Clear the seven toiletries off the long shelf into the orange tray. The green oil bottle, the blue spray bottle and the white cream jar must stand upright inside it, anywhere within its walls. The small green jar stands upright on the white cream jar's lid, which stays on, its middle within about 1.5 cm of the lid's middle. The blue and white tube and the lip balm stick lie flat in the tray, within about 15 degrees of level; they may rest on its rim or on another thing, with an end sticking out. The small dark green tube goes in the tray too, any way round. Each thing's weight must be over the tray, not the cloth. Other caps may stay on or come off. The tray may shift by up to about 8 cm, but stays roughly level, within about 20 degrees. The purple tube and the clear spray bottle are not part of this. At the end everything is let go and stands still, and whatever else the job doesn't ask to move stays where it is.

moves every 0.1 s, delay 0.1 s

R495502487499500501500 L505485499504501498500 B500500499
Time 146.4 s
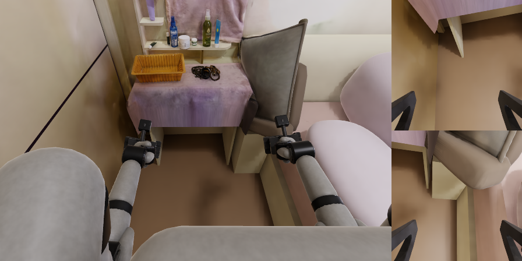C546 R588651383514565574598478500089e577599265 L447655381487567573598521498089e456600264

R489504473499500503500 L509471497508502497500
R490506473 L507474496508502497500
R491512469497500501500 L503480493505501498500
R489508467498500502500e490511470 L505475492506502497500
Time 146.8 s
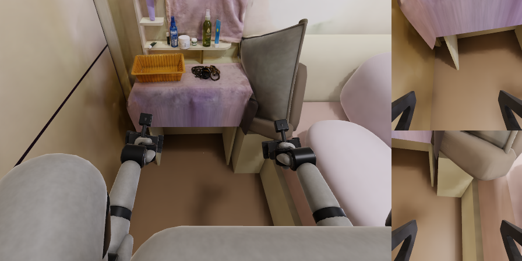C546 R584652376512566574598482500089e576602258 L452644381492559580599517497089e456602259

R487505465499500502500e487511466 L509466494508502497500e504506483
R491508476 L503481496504501499500e506504490
R490508477498500502500 L503483495503501499500
R488504473499500502500 L508477494505502497500
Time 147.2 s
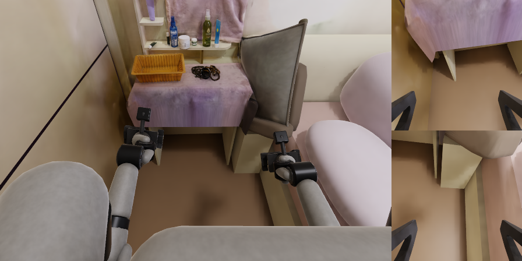C546 R581655365511568573599484500089e573605247 L455633379496552586599514496089e457604254

R485505466499500503500 L509466495508502497500
R492509474497500502500 L505481497504501498500
R491507475e488503478 L505480497504501498500
R488502473499500502500e485502473 L507475495505501497500
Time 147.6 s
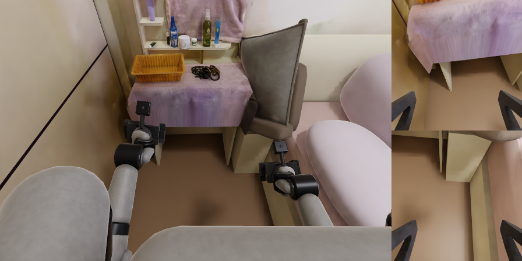C546 R577657355510569572599486500089e570607238 L458622378499544590599511495089e458605251

R483505466499500504500 L510466495508502496500
R489508475498500503500 L505481496504501498500
R490505477499500502500 L505482496504501498500
R487502474500499502500 L508474496506502497500
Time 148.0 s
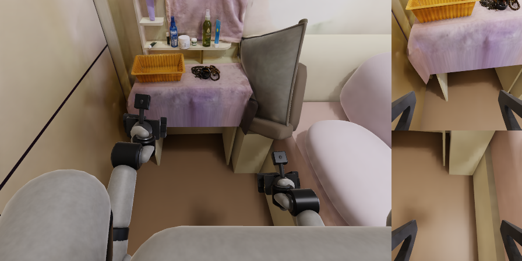C546 R573659344508570570599489499089e566607228 L461612377503536593599508494089e458605248

R484504466499499503500 L511465495508502497500
R490507475 L505479497504501498500
R490503478499500501500e491496480 L506481497504501498500
R488500474500500502500e490494475 L508474496506502497500
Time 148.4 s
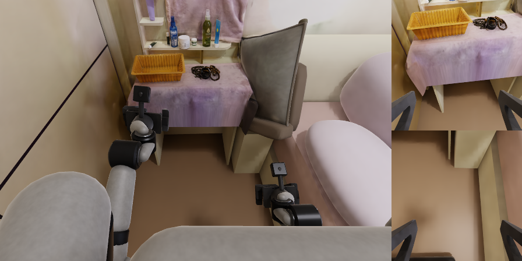C546 R569661334506572569600492500089e564605219 L465601375506528596600506492089e459606247

R483504466499500503500 L511465496508502496500
R488506476 L507479498505501497500
R489503478499500502500 L505484498505501498500
R489501474500500502500 L507481497507502497500
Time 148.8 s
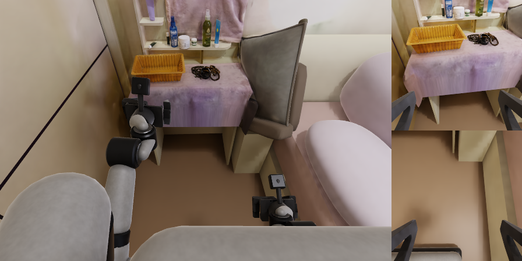C546 R564662324504573568600495499089e561603211 L468591374509520598600503491089e460606246

R487503468 L508477497507503496500
R490505475 L506485498504502497500
R492501483500500501500 L502494499
R493498486500500501500
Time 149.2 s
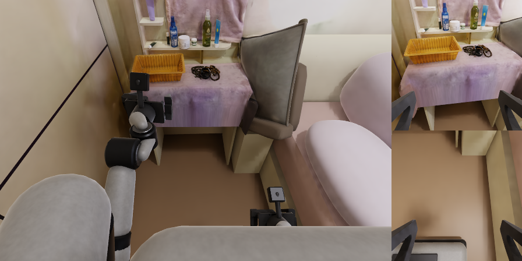C546 R561664314503574567600497499089e560599203 L470584373511512599599500489089e461606245

R493499485e519492491 Le494498500
R493501486500499501500 Le494498500
R494500490
R495500491500499501500
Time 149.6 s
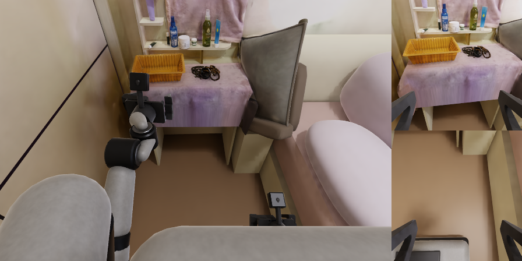C546 R559664310502573568600499498089e566597200 L470584373512512599599499488089e460606245

R495501491
R496502491
R495502490
R495502491499500501500
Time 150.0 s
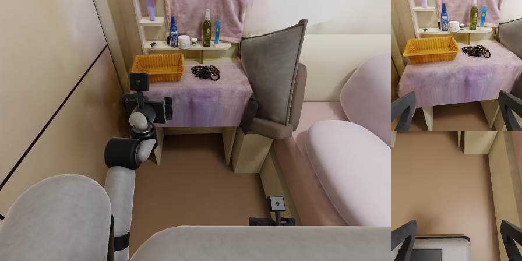C546 R558664308502573568600500498089e572595200 L470584373512512599599499488089e460606245

R496502494
R497501496
R498500497
R498500497
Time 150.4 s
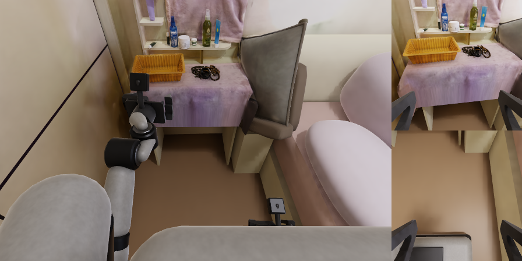C546 R557664306501573568600500498089e575594200 L470584373512512599599499488089e460606245

R498500498
R498500498
R498500498
hold
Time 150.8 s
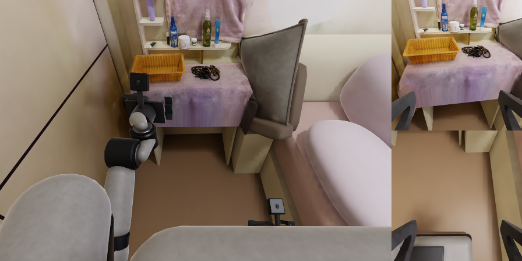C546 R557665306501574568600500498089e575594200 L470584373512512599599499488089e460606245

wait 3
B505501500
B510501499
B515501499
B518502499
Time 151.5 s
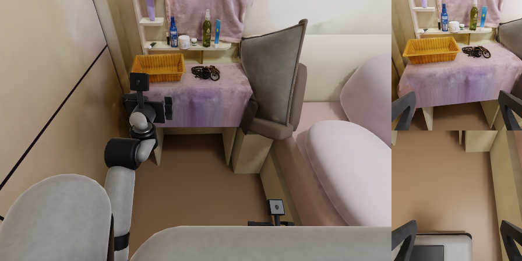C546 R557665306501574568600500498089e575594200 L470584373512512599599499488089e460606246

B519502499
B519502499
B519502499
B518502499
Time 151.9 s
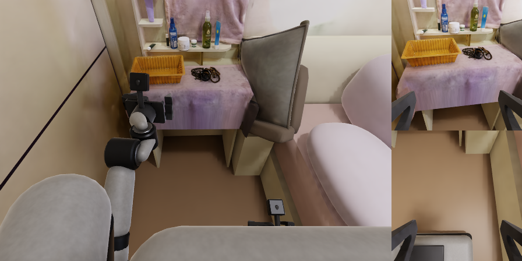C546 R555668309500574568600500499089e575597204 L468587376511512599599499489089e459609248

B518502499
B518502499
B519502499
B519502499
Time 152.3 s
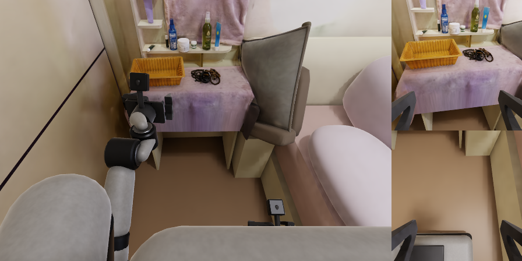C546 R555668305501574568600500498089e573597200 L469587373513512598599499487089e458609246

B519502499
B519502499
B519502499
B519502499
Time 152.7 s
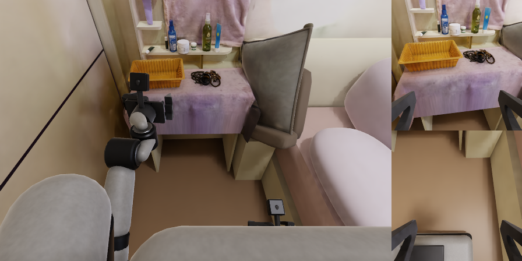C546 R553667308500574568600500500089e572597202 L465587374511512599599499489089e456609246

B518502499
B518502499
B518502499
B519502499
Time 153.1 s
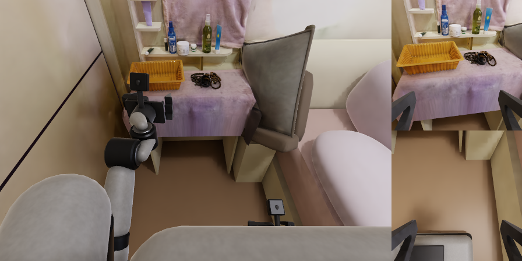C545 R557667312500574568600500499089e576597206 L470587378511512599599499489089e461609250

B519502499
B519502499
B519503499
B519503499
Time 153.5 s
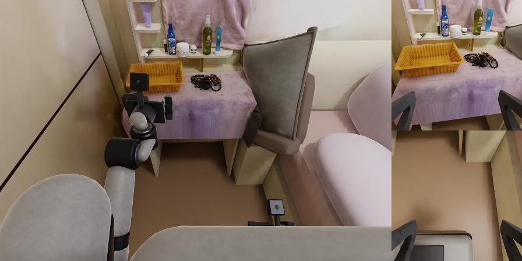C546 R556664309500574568600500499089e575593204 L470584376511512599599499489089e460605248

B519502499
B518502499
B518502499
B518502499
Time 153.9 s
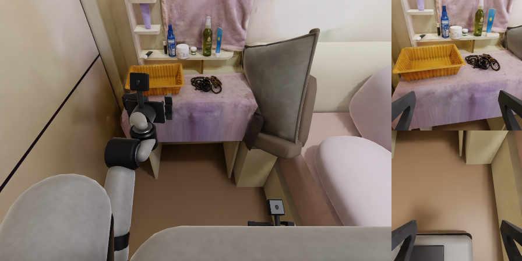C546 R557669309500574568600500499089e577598204 L471588376511512599599499489089e461610248

B519502499
B519502499
B519502499
B519502499
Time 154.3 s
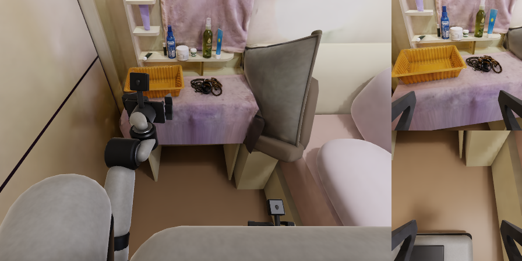C546 R556671307500574568600500499089e576601202 L469591374511512599599499489089e460613246

B519502499
B519502499
B518502499
B518502499
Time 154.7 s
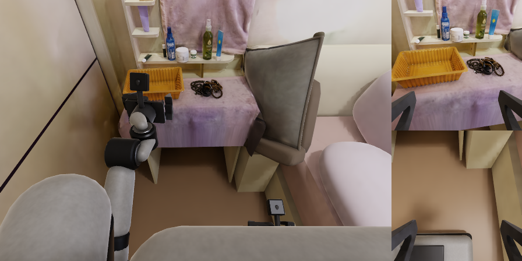C546 R555671308500574568600500499089e574601203 L468591375511512599599499489089e458612248

B518502499
B519502499
B519502499
B519503499
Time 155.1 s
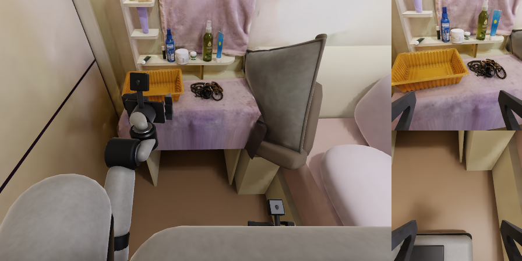C546 R554668307500574568600500499089e573597201 L467587373511512599599499489089e458609246

B519503498
B519502499
B519502499
B519502499
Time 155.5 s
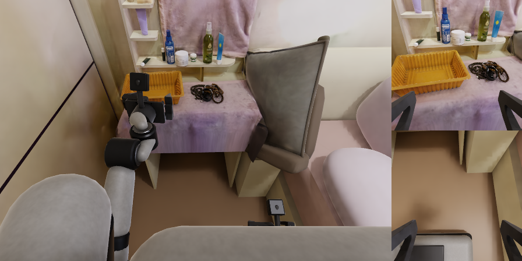C546 R556668307501574568600500498089e575597202 L470587374512512599599499488089e459609247

B518502499
B518502499
B518502499
B519502499
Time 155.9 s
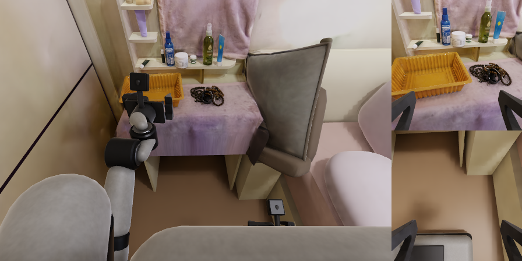C546 R556664307500574568600500499089e575593202 L470584374511512599599499489089e460605247

B519502499
B519502499
B519502499
B518502499
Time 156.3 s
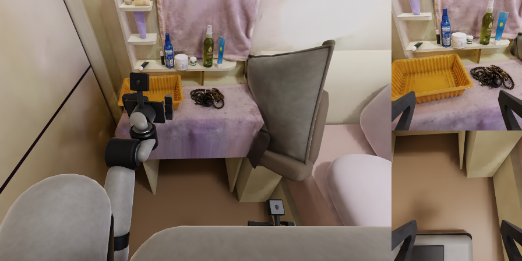C546 R554671309501574568600500499089e573600204 L468590377512512599599499488089e457612249

B518502499
B518502499
B519502499
B519503499
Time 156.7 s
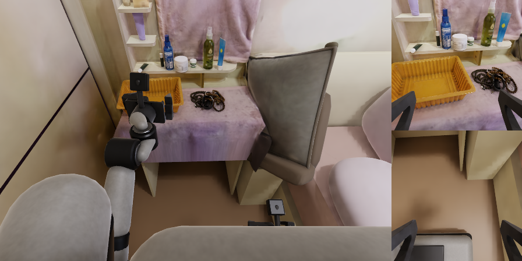C546 R555671306500574568600500499089e574600201 L468590373511512599599499489089e458612245

B519503499
B519502499
B519502499
B519502499
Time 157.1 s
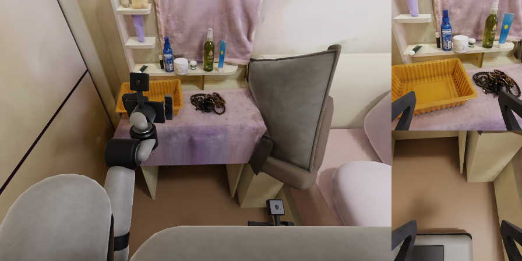C546 R555668307501574568600500499089e574597201 L468587374511512599599499489089e458609246

B519502499
B519502499
B518502499
B518502499
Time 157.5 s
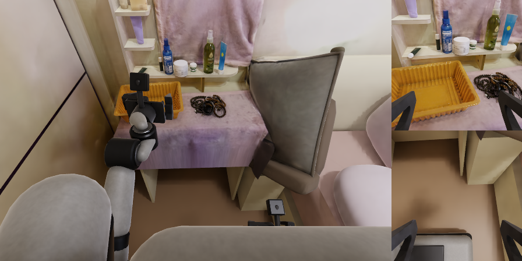C546 R559670306501574568600500498089e577599200 L472589373512512599599499488089e462611246

B518502499
B519502499
B519502499
B519502499
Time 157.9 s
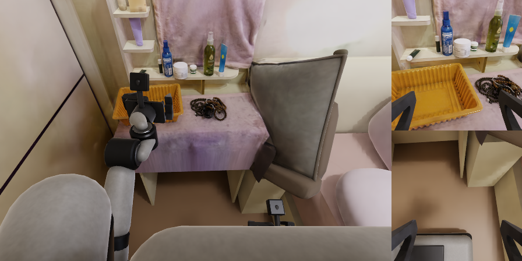C546 R556667309501574568600500499089e575596203 L469586376511512599599499489089e459608248

B519502499
B518502499
B518502499
B518502499
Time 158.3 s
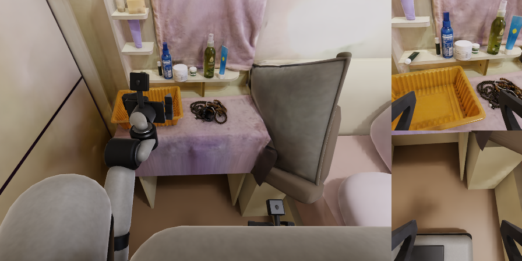C545 R560667307500574568600500500089e579596202 L472586373510512599599499490089e464608246

B519502498
B519503499
B519503499
B519503499
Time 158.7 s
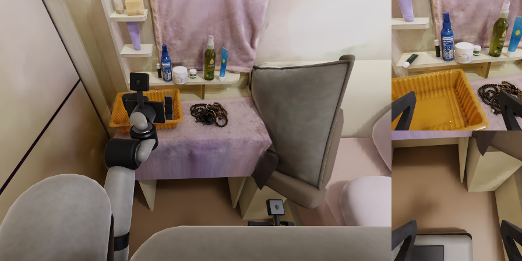C546 R558668309500574568600500499089e578597204 L471588376511512599599499489089e462609248

B519502499
B519502499
B519502499
B518502499
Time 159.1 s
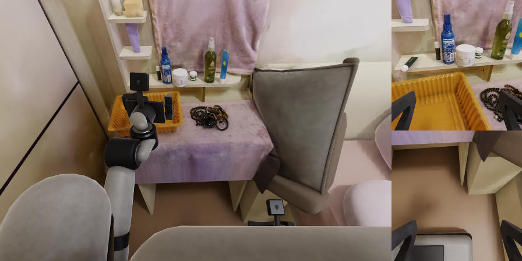C546 R556668307501574568600500499089e575598202 L469588374511512599599499489089e459610247

B518502499
B518502499
B519502499
B519502499
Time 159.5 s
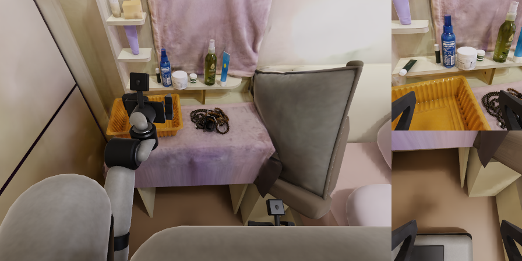C546 R555668308501574568600500499089e574598202 L468588374511512599599499489089e458610247

B519502498
B519502499
B519502499
B519502499
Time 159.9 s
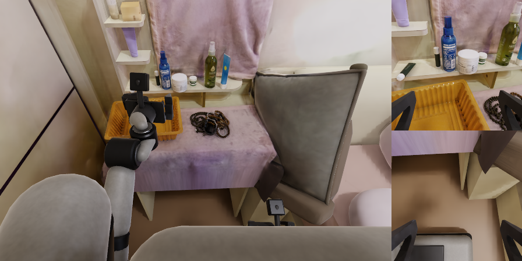C546 R556665310500574568600500499089e575594205 L469584377511512599599499489089e460606249

B518502499
B518502499
B518502499
B514502499
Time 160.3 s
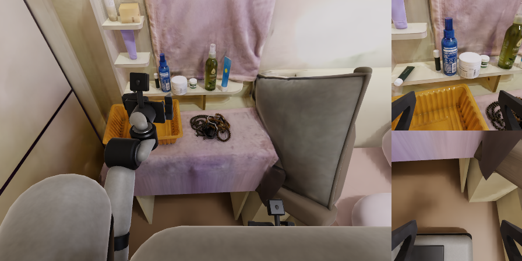C545 R555668310501574568600500499089e574597204 L469587377511512599599499489089e459609249

B509502499
hold
hold
hold
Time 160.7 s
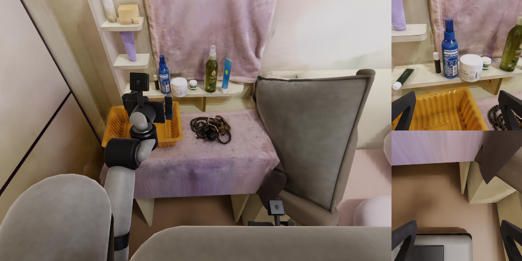C546 R555672308499574568600500500089e576601202 L467591373510512599600499490089e459613246

hold
L490505505498501502500
L479511509495501503500
L472515513493501504500
L473516513493501503500
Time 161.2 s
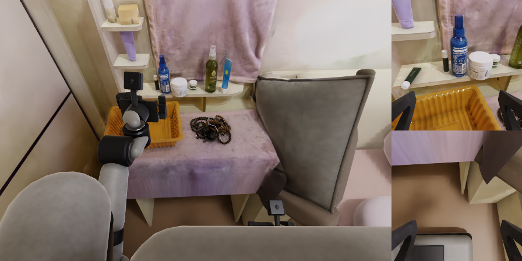C546 R555672308499574568600500500089e576601202 L461593375509515598600502490089e457612247

L476514512495501503500
L477514512495502502460e482491510
L474516514494502502460e480489511
L474512513495501503471
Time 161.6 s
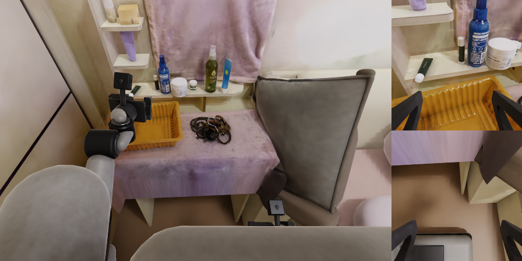C546 R555672308499574568600500500089e576601202 L450600380510524597599504489065e451610251

L477510516496501503480
L478510517496501502490
L478509516496501502495
L487504510498501502500
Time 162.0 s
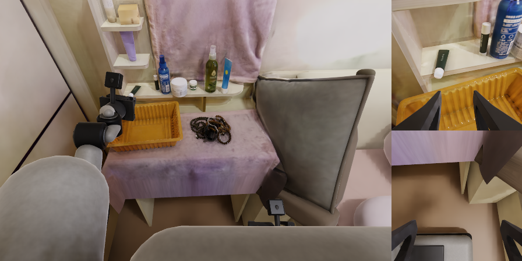C546 R555672308499574568600500500089e576601202 L440605386510531595599507488034e446606257

L493502511498501502500
L495503513497501502500
L495503514497501502500
L497502511
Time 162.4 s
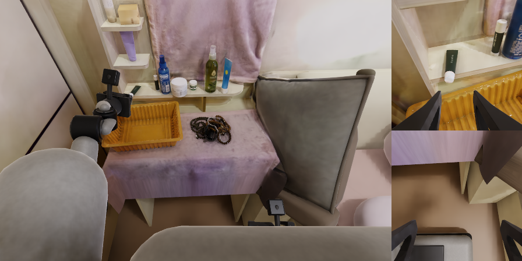C546 R555672308499574568600500500089e576601202 L437606391510534594599508487034e443603261

L497503508
L499504507498500501500
L499503508
L499502508498501501500
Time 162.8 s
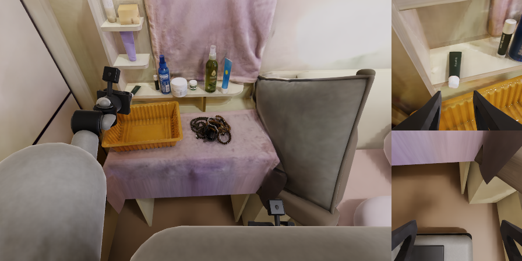C546 R555672308499574568600500500089e576601202 L435607395510535593599509487034e443602265

L498503507
L500502504
L500502501
hold
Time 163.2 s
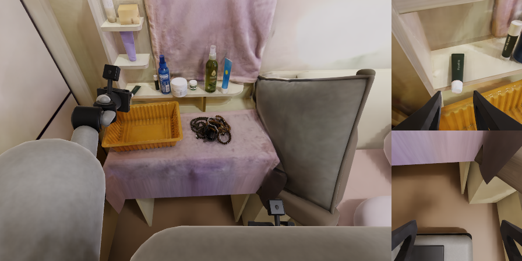C546 R555672308499574568600500500089e576601202 L434608397510537593599509486034e442600267

L501502500
hold
hold
hold
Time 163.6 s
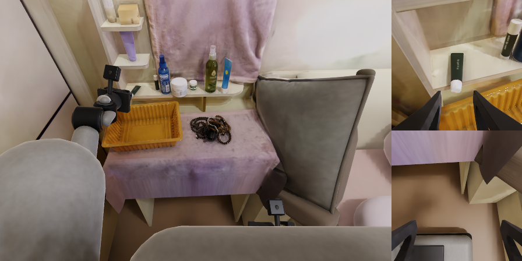C546 R555672308499574568600500500089e576601202 L435608397510537592599509486034e442600268

hold
L501501510
L502502520
L503500526
L505497527500500499500
L506498522
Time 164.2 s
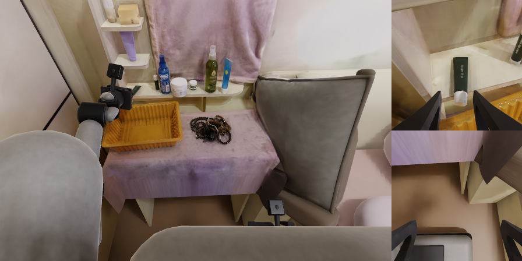C546 R555672308499574568600500500089e576601202 L434611404509539592598510486034e443597274

L505498517
L504506511
L504515507
L503514504500501499490
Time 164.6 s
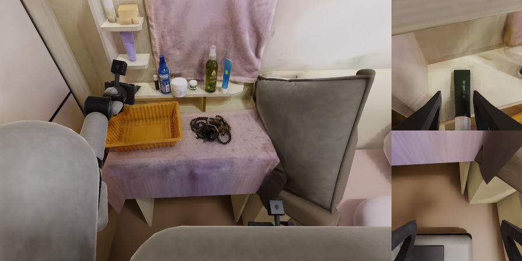C546 R555672308499574568600500500089e576601202 L435611410509538592598510486034e444594280

L503511501500501499490
L502503500500500499471
L502501500500500499477
L502500501500500499486
